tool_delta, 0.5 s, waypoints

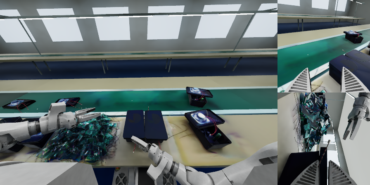R -42 556 283, -83 -4 56, 0 -100 -6, 20. L -289 412 389, 65 35 67, 75 -13 -65, 72. Base. Camera 654, -1 56 83, 100 2 0

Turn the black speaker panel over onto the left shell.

R501499500500500500522 L500500500500500500502 B500500500
